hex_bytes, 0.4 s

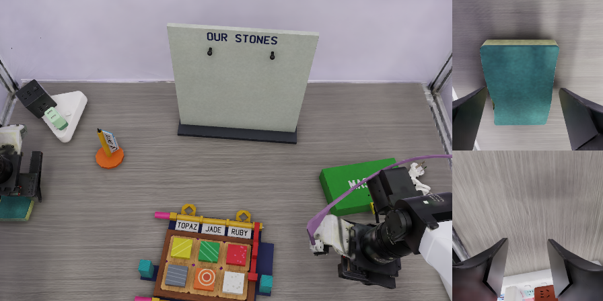R 260 755 230, -27 96 3, 12 0 99, 47. L -465 841 419, 1 96 28, 100 -1 -1, 86. Camera 861, 0 84 54, 100 -1 0

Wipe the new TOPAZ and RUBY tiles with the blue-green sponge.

800800800800800800735801804803800800800003
